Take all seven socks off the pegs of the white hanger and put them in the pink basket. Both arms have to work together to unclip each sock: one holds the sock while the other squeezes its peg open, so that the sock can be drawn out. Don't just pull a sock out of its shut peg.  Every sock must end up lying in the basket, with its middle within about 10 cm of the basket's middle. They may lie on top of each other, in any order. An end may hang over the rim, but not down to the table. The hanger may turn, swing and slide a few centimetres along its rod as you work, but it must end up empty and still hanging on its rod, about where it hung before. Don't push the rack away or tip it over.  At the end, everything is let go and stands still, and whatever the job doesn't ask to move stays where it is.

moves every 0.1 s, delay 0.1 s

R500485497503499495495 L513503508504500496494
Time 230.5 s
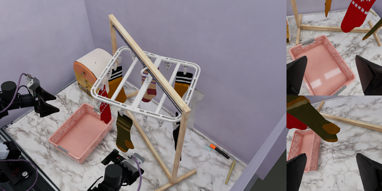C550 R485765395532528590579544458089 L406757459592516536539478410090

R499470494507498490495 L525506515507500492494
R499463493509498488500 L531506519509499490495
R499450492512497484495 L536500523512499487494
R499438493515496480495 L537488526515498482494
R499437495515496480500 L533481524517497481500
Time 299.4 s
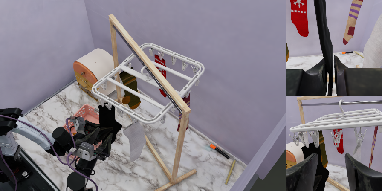C550 R467724400537457583591499459050 L468764432582465545540481411011

L513498485493501491490
L512499488493501492490
L513499488493501492490
L510499492494501494490
L508500492495501495490
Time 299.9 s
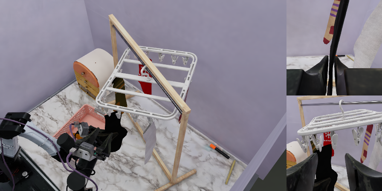C550 R467724400537457583591499459050 L473764426580462546537473411011

L507500494496501495490
L508499494496501495490
L509501493496501495490
L507502494496501496490
L507501495496501496490
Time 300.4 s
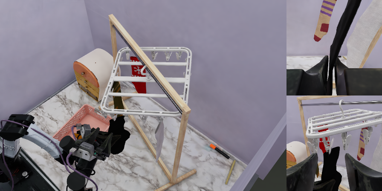C550 R467724400537457583591499459050 L476765423580461546536469412011

L507501494496501496490
L506500495497501496490
L504501496497501497490
L502501498498501497490
L502500499498501498490
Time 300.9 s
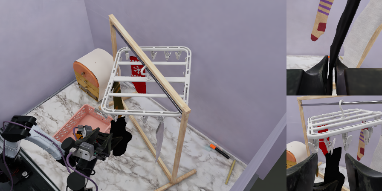C550 R467724400537457583591499459050 L478765422579461546534466412011

hold
hold
hold
hold
hold
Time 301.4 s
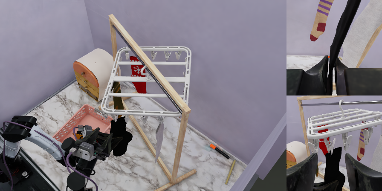C550 R467724400537457583591499459050 L478765421579460546533464413011

hold
hold
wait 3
R502504514497505501500
R503508528495509502500
R508509539494512503500
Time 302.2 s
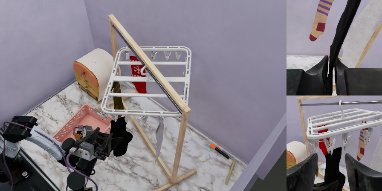C550 R468723403539459582590499457050 L478765421579460546533464413011

R511510539495512502500
R515505528498511502500
R514496510502508502500
R516486502506507502500
R516486503506505502500
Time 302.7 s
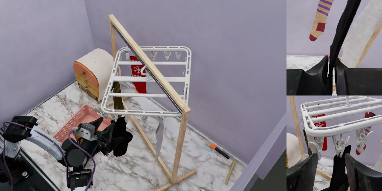C550 R468730417545468583587495451050 L478765421579460546533464413011

R516491507504505502500
R513496509502503501500
R509497508502502501500
R507495507503501501500
R506494507504500501500
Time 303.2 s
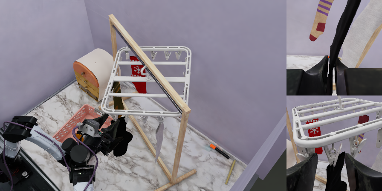C550 R474729420550467580584496446050 L478765421579460546533464413011

R506494508504500501500
R505494506504500501500
R502494504504499501500
R501494501504499500500
R501493500504499500500
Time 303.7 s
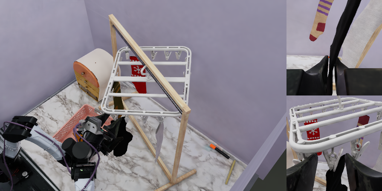C550 R475729422551467580584496445050 L478765421579460546533464413011

R501494500503499500500
R501495500
R501495500
R501496500
R501496500
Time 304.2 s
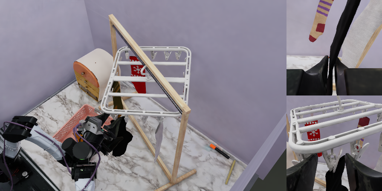C550 R475728423550466580584497446050 L478765421579460546533464413011

R500497499
R500498499
R500498499
R500498499
R500498499
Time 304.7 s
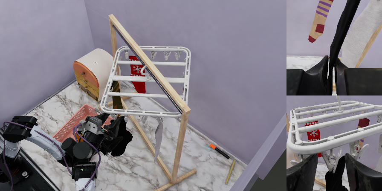C550 R475728423550465579584497446050 L478765421579460546533464413011

R500498499
hold
hold
hold
hold
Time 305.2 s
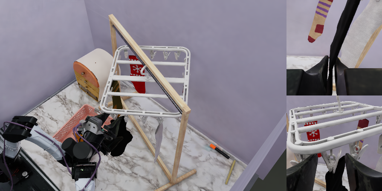C550 R475728423550465579584497446050 L478765421579460546533464413011

hold
hold
hold
hold
hold
hold
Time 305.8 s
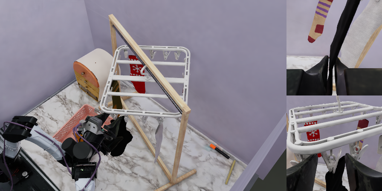C550 R475728423550465579584497446050 L478765421579460546533464413011

hold
R500500499500501500460
R500500499500501501460
R501500499500501500470
R503504500499502501493
R503509501497502501495
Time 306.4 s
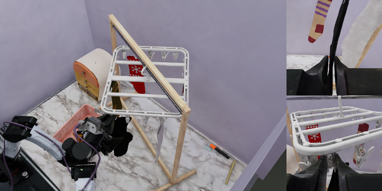C550 R474725422549462579585499447013 L478766421580461546533465413011

R503509501497501500495 L499498500
R502509502497501500495 L499498500
R502509502497501500490 L499498500
R502509502497501500490 L499498501
R502509502497501500490 L499499500
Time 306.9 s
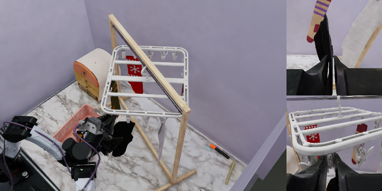C550 R475725422549462578584499446013 L478766421580461546533465413011

R501509502497501500490 L499499501
R501509502497501500490 L499499500
R501509502497501500490
R501508502
R501508502
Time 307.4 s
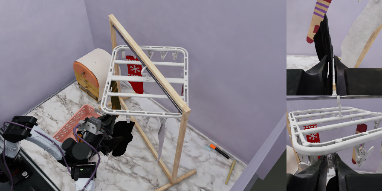C550 R475725422549462578584499446013 L478765421579460546533464413011

R501507502
R501507502
R501506502
R501505501
R501505501
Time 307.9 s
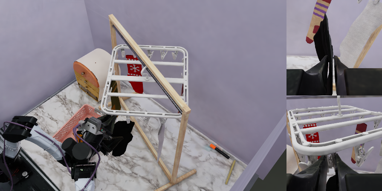C550 R475726422549463579584499446013 L478765421579460546533464413011

R501505501
R501505501
R501504501
R501503501
R501502501
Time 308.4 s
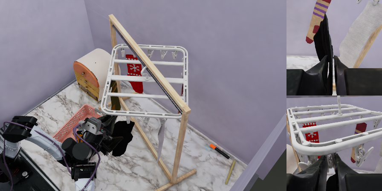C550 R475726422550463579584498446013 L478765421579460546533464413011

R501502501
R501502501
R501502501
R501502501
R501502501
R501502501
R501502501
R501502501
R501502501 L489512502498501504490
R501502501 L479522503495503507490
R501502501 L477521504494504507490
R501502501 L469499512491506504490
R501502501 L465479519489508501490
R501502501 L459476523488511502490
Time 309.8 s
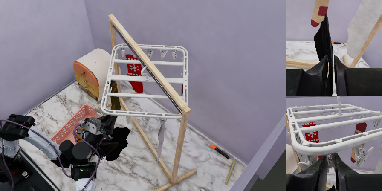C550 R475727422550463579584498446013 L470778423586474543533465412011

R501502501 L470478520490509501490
R501502501 L473488519491509503490
R501502501 L474500516492511507490
R501502501 L468507521492513511490
R501502501 L472499518493510507490
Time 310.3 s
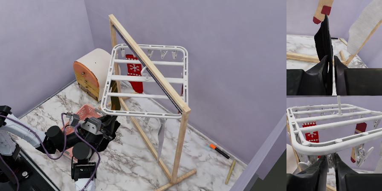C550 R475727422550464579584498446013 L457774433591483538528457414011

R501502501499500500538 L471494515491509506490
R501502501499500500538 L470501512490509509490
R500499501500499500532 L464509517489508513490
R493488499505496499500 L471506516491505510490
R492481497508495499500 L470511511488504511490
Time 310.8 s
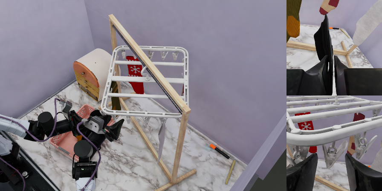C550 R477732423554470579582495442050 L446771441594492533525451417011

R492481497508495499500 L470522508486504514490
R493481497508496499500 L470526511486503515490
R494483497506496499500 L468527516484500514490
R496486497505497499500 L470530515482500514490
R497490497503498500500 L475529513483500512490
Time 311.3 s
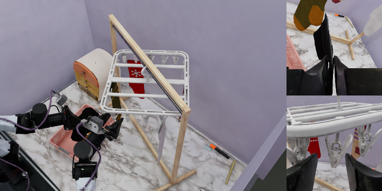C550 R476729423551466579583497445050 L435777448594513531533442425011

R492492488 L479533515483499511490
R487496480501499500500 L484534516482499509490
R482498474 L486533519483498508490
R489504471499498500500 L491535521482497507490
R497510472497498499500 L494537520483497507490
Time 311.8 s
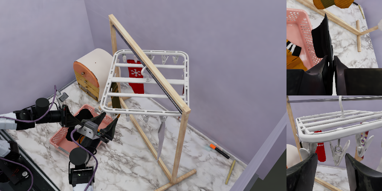C550 R471723416547461579586501450050 L428789456590530531543434439011

R503514474495498498500 L496538519483496506490
R507515478495495497500 L498537519484495505490
R510515483495493496500 L501535520485494503490
R514517488494492496500 L503530520487494501490
R507520498493491497500 L504518517491495499490
